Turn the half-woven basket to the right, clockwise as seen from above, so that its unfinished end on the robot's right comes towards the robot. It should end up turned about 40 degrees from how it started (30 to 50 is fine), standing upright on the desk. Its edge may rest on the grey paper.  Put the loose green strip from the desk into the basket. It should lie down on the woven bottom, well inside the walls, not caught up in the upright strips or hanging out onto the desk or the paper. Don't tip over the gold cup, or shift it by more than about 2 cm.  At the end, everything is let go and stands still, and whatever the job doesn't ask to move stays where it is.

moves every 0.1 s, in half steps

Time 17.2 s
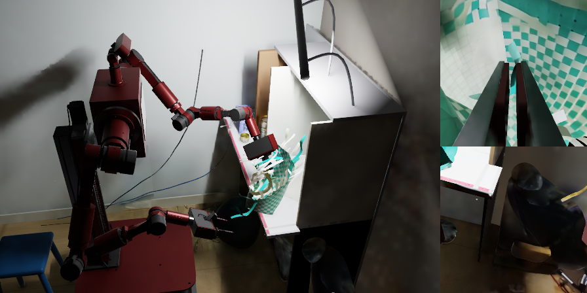C535 R510802534591539513525473407092e374796492 L559801625537573443569437464004e462767698

L503506492498506504497
L503506494498504504497
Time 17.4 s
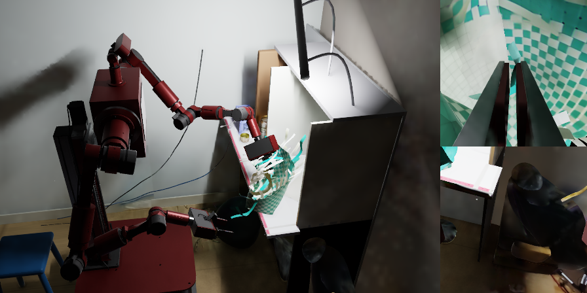C535 R510802534591539513525473407092e374796492 L559802625535573442570438463004e463765698

L502504496
L502504496500504504497
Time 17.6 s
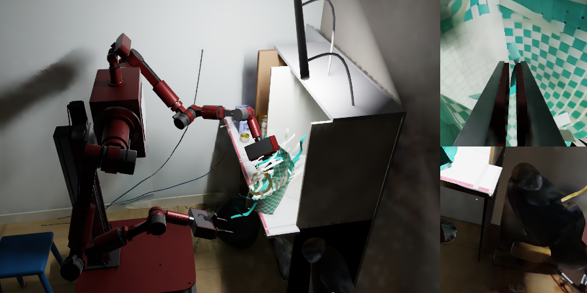C535 R510802534591539513525473407092e374796492 L559803624533574441570439463004e464764698

L500506496500504504497
L502504496498502502497
